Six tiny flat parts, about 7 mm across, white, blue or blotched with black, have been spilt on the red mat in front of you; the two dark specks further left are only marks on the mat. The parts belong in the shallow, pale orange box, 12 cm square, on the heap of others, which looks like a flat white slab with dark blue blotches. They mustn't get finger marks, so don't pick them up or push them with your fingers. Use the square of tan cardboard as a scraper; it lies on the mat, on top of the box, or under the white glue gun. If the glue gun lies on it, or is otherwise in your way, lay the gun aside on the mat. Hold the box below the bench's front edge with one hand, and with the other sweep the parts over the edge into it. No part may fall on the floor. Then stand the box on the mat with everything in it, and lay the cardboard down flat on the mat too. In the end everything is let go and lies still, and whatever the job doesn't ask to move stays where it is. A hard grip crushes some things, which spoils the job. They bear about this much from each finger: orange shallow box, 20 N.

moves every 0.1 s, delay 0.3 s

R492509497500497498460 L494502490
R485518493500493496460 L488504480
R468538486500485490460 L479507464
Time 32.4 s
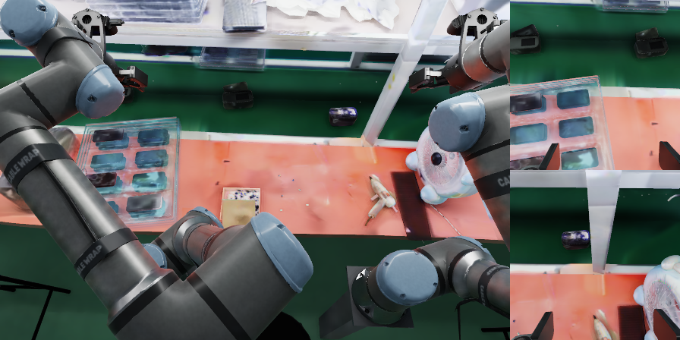C557 R600634388500586551600502497088 L419636395503588548600499496087

R453555479501478486490 L472509452
R439572473501471482467 L467510442
R430584469501467479482 L464511437
R424591466501464478493 L463512435
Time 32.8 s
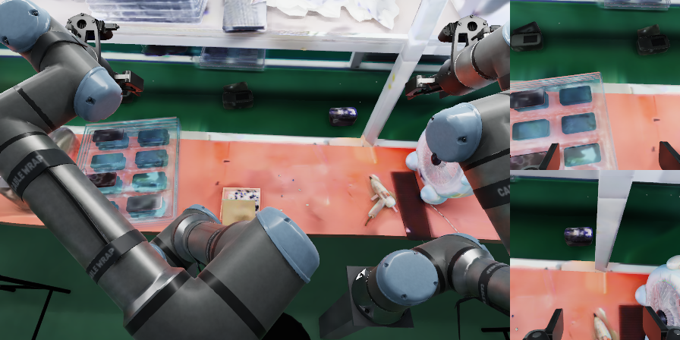C557 R596639386500586550600499503065 L416637390503588548600499496087

R421594465501463477493 L462512434
R420595465502462476500 L462511434
R419595464502461476500 L462510434
R416591463502461476500 L462510433
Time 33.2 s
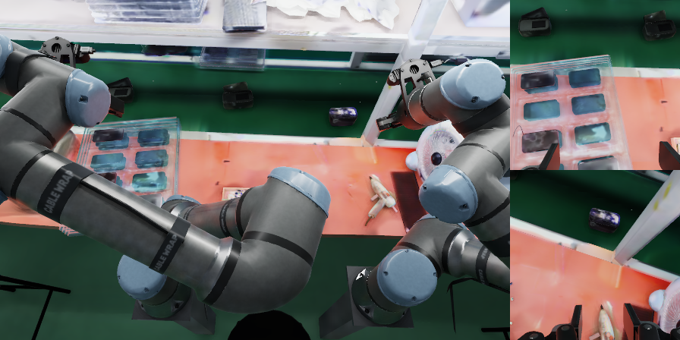C557 R580658379501586550594483528040 L407640375503588547600498496087

R414587462502461476500 L462510433
R409579460502463477500 L462511433
R406573458502465478500 L462511432
R400565455501468479500 L463511434
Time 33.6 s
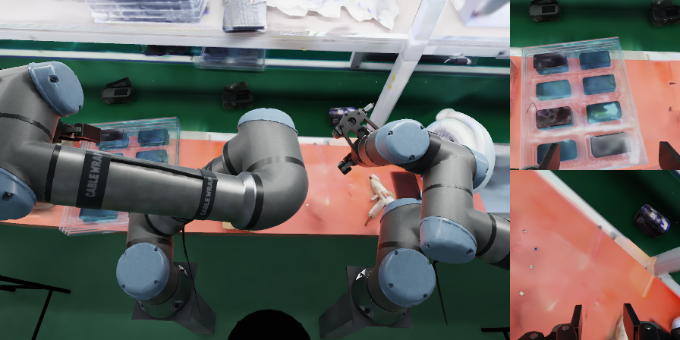C557 R560680370501586551575465556040 L397643359503588547600498496087

R397558453501470480500 L463510435
R394551452501471480500 L470509445
R393546452501472481500 L475507455
R401539456500475483500 L484505470
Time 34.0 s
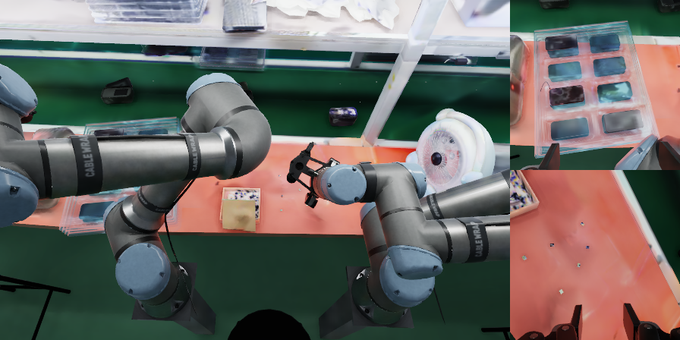C557 R537698361502585553548453574040 L387646343503588548600499496087

R410533460500478485500 L490503481
R429526468500483489500 L495501490
R446520475500487492500 L497500495
R465513484500491495500 L498500497
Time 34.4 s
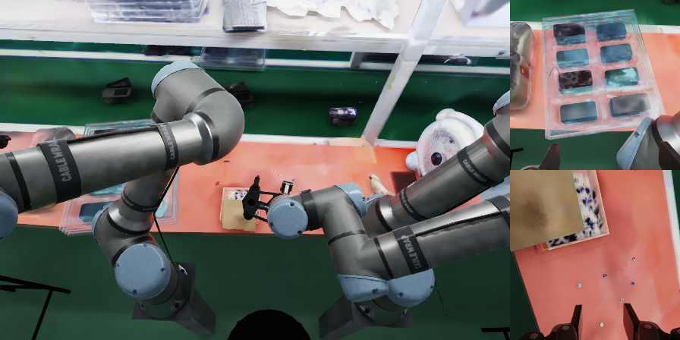C557 R512709350503584554522447582040 L381648332503588548600499496087

R479508490500495497500 L499499498
R488504495500497498500
R494502497
R496501498
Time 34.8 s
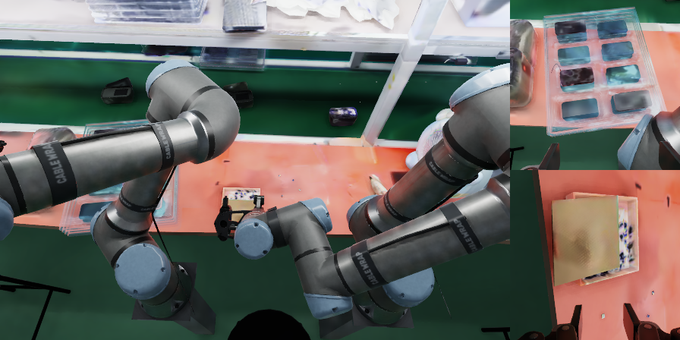C557 R498715344503584554507446584040 L380648330503588548600499496087

R498500499
hold
hold
hold
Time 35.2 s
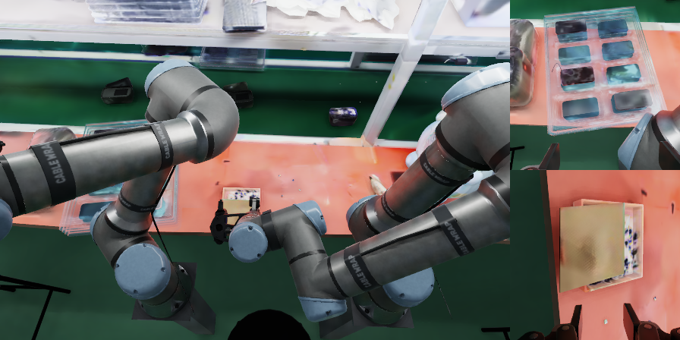C557 R496715343504584554505446584040 L380648329503588548600499496087

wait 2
R494505499504500500500
R488510498509500500500
R477520497517500499500
R467529496524500499500
R463532495526500499500
R463532495527500499500
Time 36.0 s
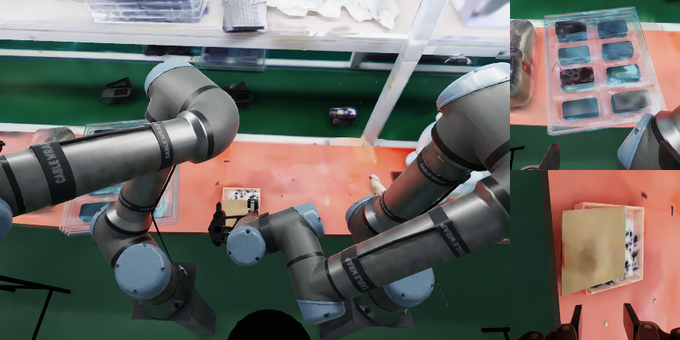C557 R494716342504582557505443582040 L380648329503588548600499496087

R469528497523500499500
R475525499519500499500
R484522505513500499500
R490521510508500500500
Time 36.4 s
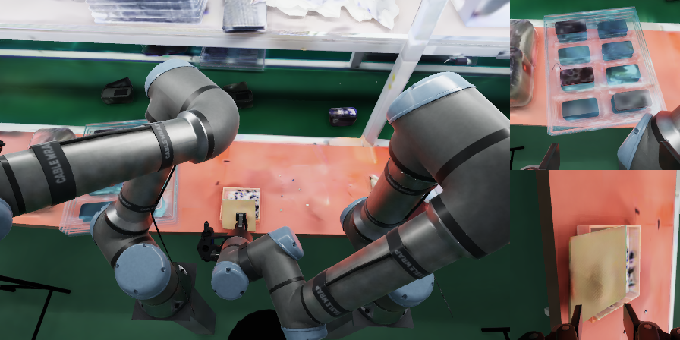C557 R486723341505569572504428569040 L380648329503588548600499496087

R495519514504500500500
R498518517
R501515519
R502513519
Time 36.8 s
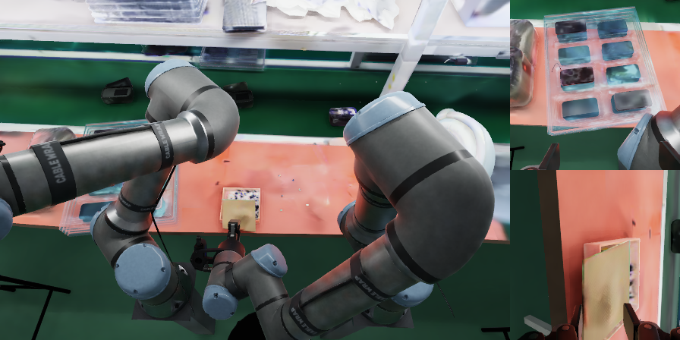C557 R481729342505560580504420560040 L380648330503588548600499496087

R502509517
R502506516
R502502512
R502499509
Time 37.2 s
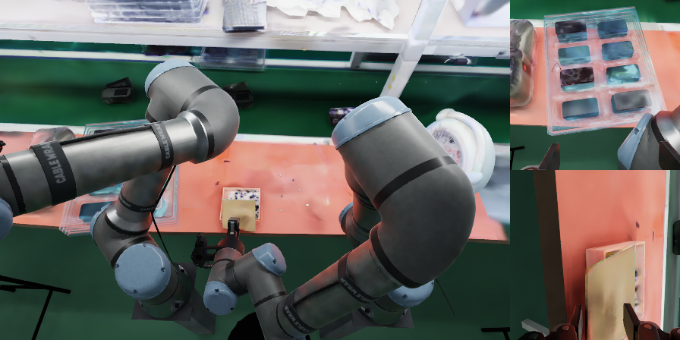C557 R481732345505559580504419559040 L380648329503588548600499496087

R502494506501500499500
R502490505502500499500
R501480505504500499500
R501472506506500500500
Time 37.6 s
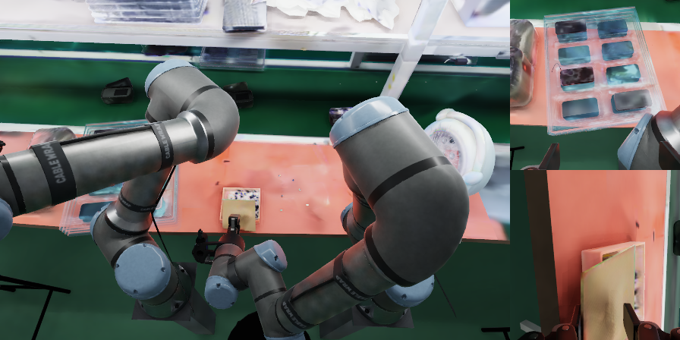C557 R481733349505559581504419559040 L380648329503588548600499496087

R500471506506500500500
R500471506506500500500
R500479505504500500460
R500486503503500500460
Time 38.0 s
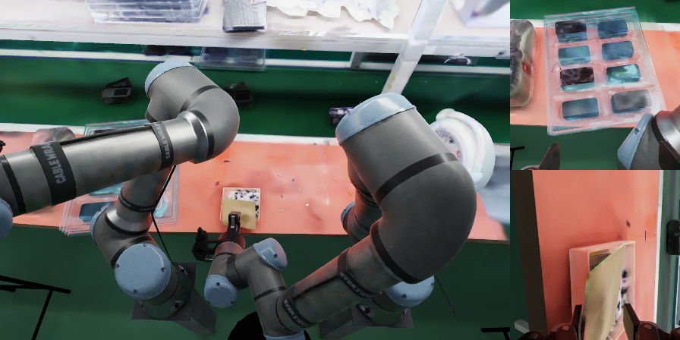C557 R481730350505557582503418557040 L380648330503588548600499496087

R500492502502500500460
R500496501
R500496501501500500475
R500495501500500500490
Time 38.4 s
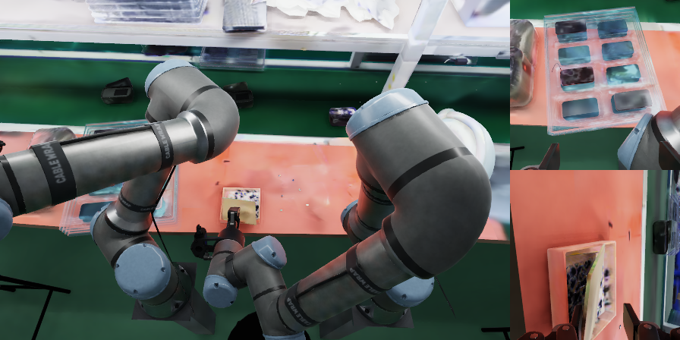C557 R481724351505554584503416554033 L380648330503588548600499496087

R500490501
R500484500
R501486500
R501489500
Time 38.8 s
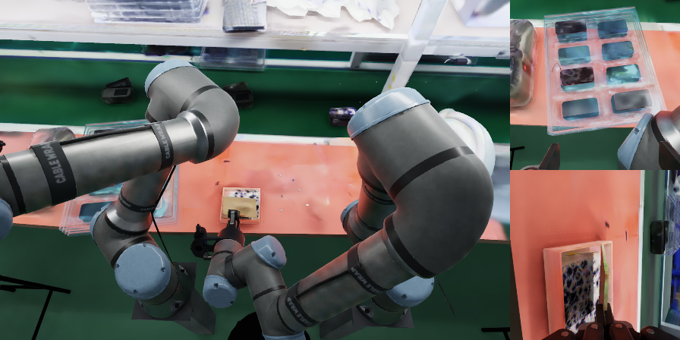C557 R481723351505553585503415553003 L380648330503588548600499496087

R501494500
R501497500
hold
hold
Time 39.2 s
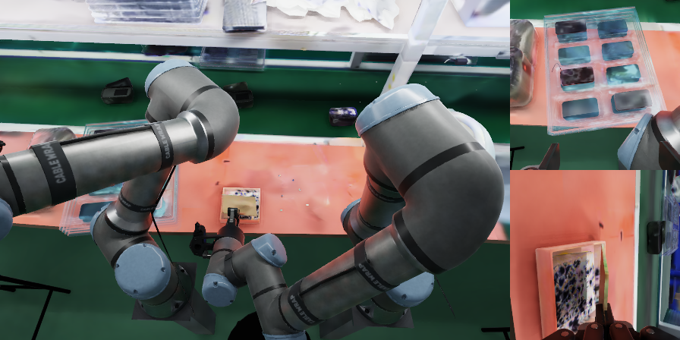C557 R481720351505553584503415553003 L380648330503588548600499496087

hold
hold
hold
R501495501
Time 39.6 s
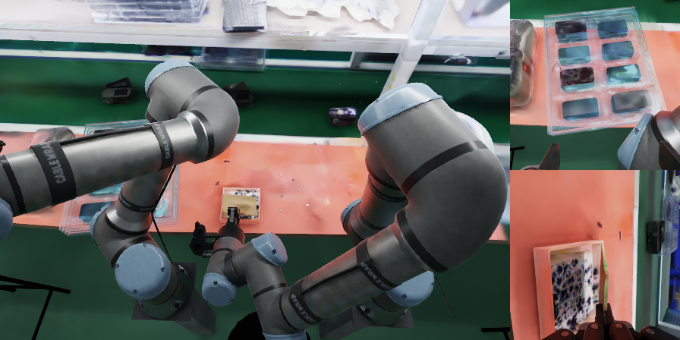C557 R482719351505553584503415553003 L380648330503588548600499496087

R501490501
R509488504499500500497
R517488507498500500497
R539489515494499500497 L504506510497504501460
R560489522491499500497 L508512519493507502460
R582489530487498501497 L518525540486515505460
R598489536484498501497 L527535558479522507490
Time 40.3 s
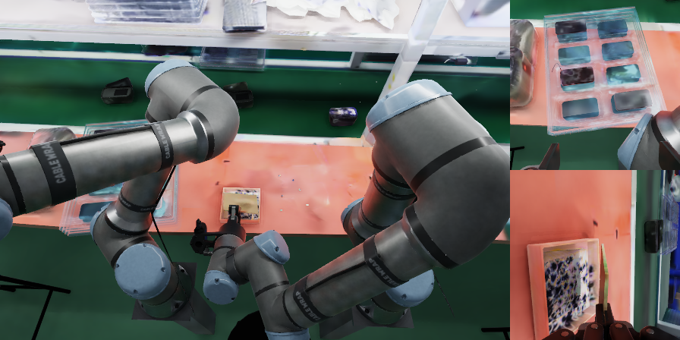C557 R482717351505554584503416554003 L380648330503588548600499496087

R604489541480498501497 L535544572474528509460
R605489544476498502497 L540549580470531511464
R596488549465501503497 L547552577469533512473
R587487553456503504497 L553556573468535513473
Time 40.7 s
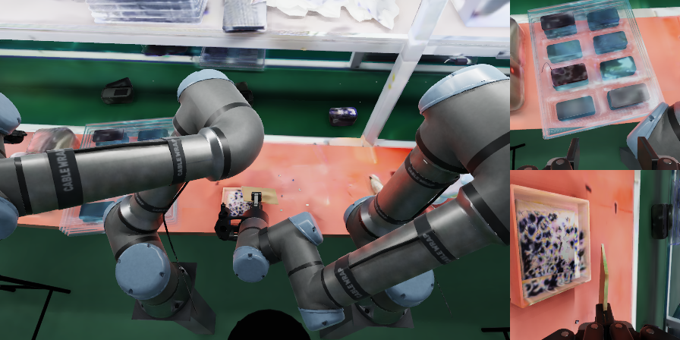C557 R501713358504562578503422562003 L384653337506592538599500485051

R573488551453504504497 L562559562475536512487
R559488549454503506497 L571561551482537511500
R543489541463502506497 L581563533489537508500
R532492534471502505497 L587563516494536505500
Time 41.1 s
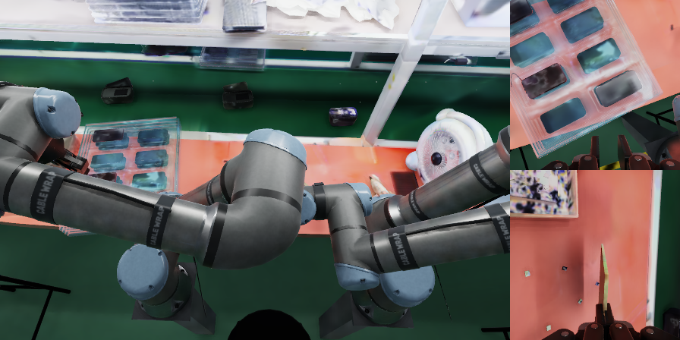C557 R523712369505578562504438578003 L391662352506598517593500464020

R520495524482501504497 L594564500497537503500
R512497515489501503497 L599566489499537502500
R507499508494501501497 L603567482499538501500
R504500504 L605568478500538500500
